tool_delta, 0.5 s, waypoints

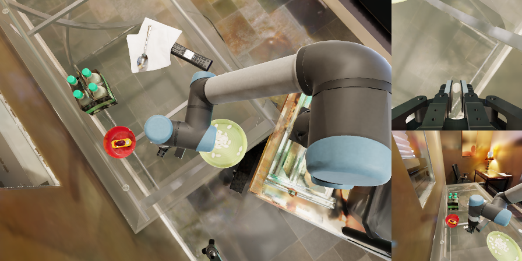R -97 955 120, 0 100 0, -37 0 -93, 10. Camera 975, 0 99 17, 100 0 0

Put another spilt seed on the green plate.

R543492471500500500501
